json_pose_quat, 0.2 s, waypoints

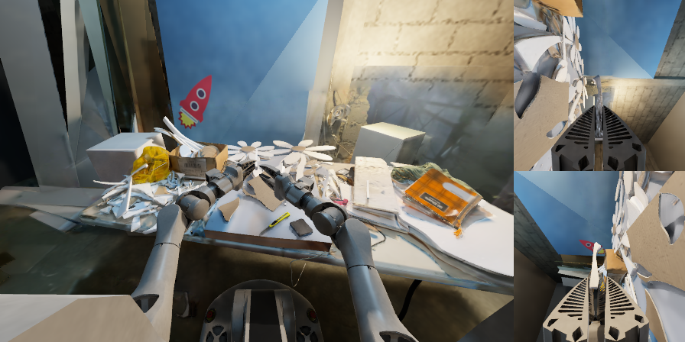R 416 -1 217, 82 57 -1, 0 -1 -100, 37. L 468 39 225, 82 -57 0, 0 1 100, 15. Base. Camera -236 26 601, 86 0 -51, 0 -100 0
{"right": {"position": [0.416, -0.001, 0.217], "rotation": [0.624, -0.630, 0.326, -0.328], "gripper": 0.037}, "left": {"position": [0.468, 0.039, 0.225], "rotation": [0.628, 0.624, 0.329, 0.328], "gripper": 0.015}, "base": [0.000, 0.000, 0.000]}

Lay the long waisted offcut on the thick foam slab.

{"right": {"position": [0.423, 0.015, 0.221], "rotation": [0.627, -0.626, 0.321, -0.334], "gripper": 0.032}, "left": {"rotation": [0.628, 0.624, 0.330, 0.328], "gripper": 0.010}}
